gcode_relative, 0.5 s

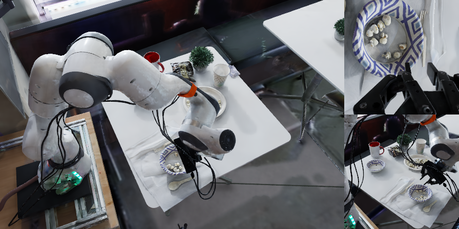R 467 -110 94, -18 49 -85, -8 86 51, 34. Camera 219 -604 1115, 21 54 -82, 93 -36 0

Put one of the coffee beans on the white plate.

G91 G1 X-7.9 Y71.3 Z-0.8 A-6.5 B0.5 C-11.5 S34.5
